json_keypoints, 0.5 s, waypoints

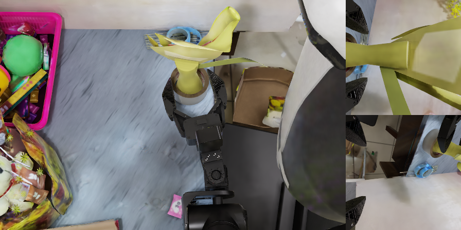R 23 -292 103, 69 -38 -62, 10 -80 59, 92. L 264 -185 89, 42 -91 3, -91 -41 7, 82. Camera 203 253 967, 8 -35 -93, -98 -22 0
{"right": {"points": [-59.3, -246.9, 177.6, 17.7, -247.2, 69.8, 28.8, -337.0, 136.5]}, "left": {"points": [214.4, -76.4, 85.2, 217.9, -206.6, 93.0, 310.7, -164.4, 85.4]}}

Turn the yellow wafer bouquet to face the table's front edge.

{"right": {"points": [-59.5, -247.0, 177.5, 17.6, -247.2, 69.8, 28.8, -336.9, 136.6]}, "left": {"points": [178.8, -116.1, 103.2, 243.8, -228.0, 87.1, 302.6, -145.7, 75.2]}}
